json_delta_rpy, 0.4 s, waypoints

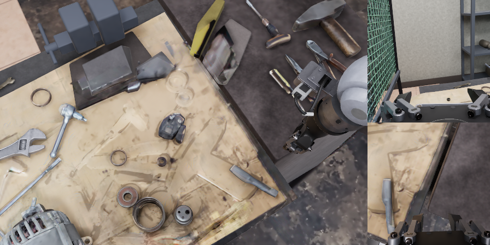R 251 -376 87, 17 3 -98, 24 -97 1, 40. L 421 320 250, 93 -27 -24, -28 -96 -2, 90. Camera 170 -22 846, 31 -24 -92, -61 -79 0

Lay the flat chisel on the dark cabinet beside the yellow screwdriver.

{"right": {"position": {"x": -3.4, "y": 100.7, "z": -8.3}, "rotation": {"roll": -0.6, "pitch": 6.0, "yaw": 4.4}, "grip": 0.46}}
